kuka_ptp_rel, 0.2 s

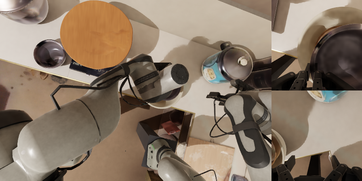R joints -16 -13 -5 -139 0 125 -8, 426 -463 242, 0 1 -100, -23 -97 -1, 88. L joints 0 9 -44 -120 7 125 -66, 407 -76 215, 0 0 -100, 30 -96 0, 14. Camera 290 83 932, 9 -10 -99, 27 -96 12

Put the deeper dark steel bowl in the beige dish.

R: GRIP(87.9)
L: PTP_REL {A1 -1.63, A2 3.00, A3 0.46, A4 2.66, A5 2.42, A6 -0.56, A7 -2.22}
L: GRIP(0.1)
